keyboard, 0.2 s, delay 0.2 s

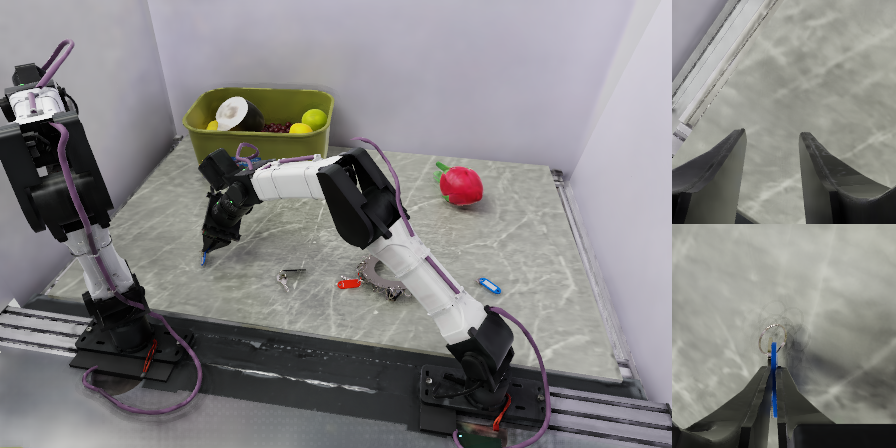R -281 668 762, -54 77 35, 84 52 15, 4. L -520 515 788, -26 79 56, 90 -1 44, 30. Camera 705, 0 62 78, 100 0 0

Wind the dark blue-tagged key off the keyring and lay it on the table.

R> x4 L> x1
